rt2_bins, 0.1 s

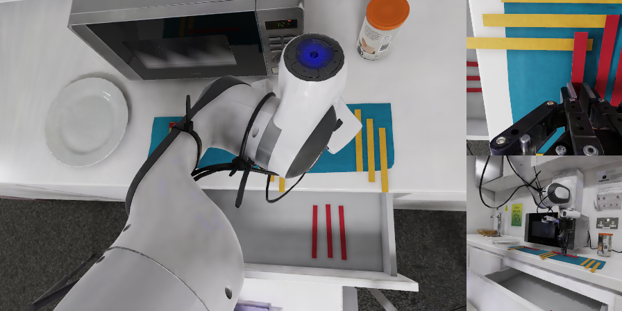R 487 -208 29, 0 1 -100, 100 2 0, 11. Camera 293 -198 714, 20 21 -96, 5 -98 -20

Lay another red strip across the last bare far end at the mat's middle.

0 128 128 128 128 128 128 254
